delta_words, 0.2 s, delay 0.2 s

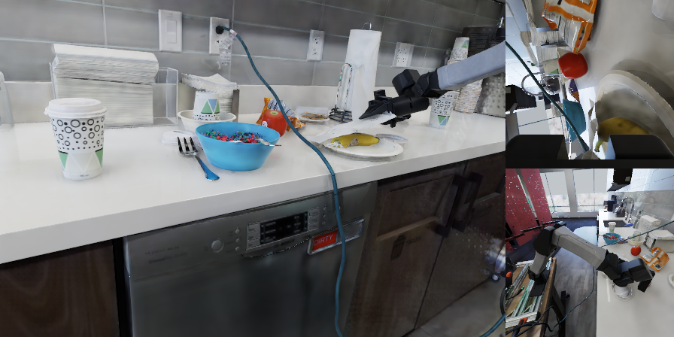R 315 158 877, -95 31 -9, 32 95 -5, 8. Camera 234, 3 35 94, 100 -8 0

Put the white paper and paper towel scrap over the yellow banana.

R right 7 down 20 away 9 tipaway 4 cw 1 tipright 7 close 8
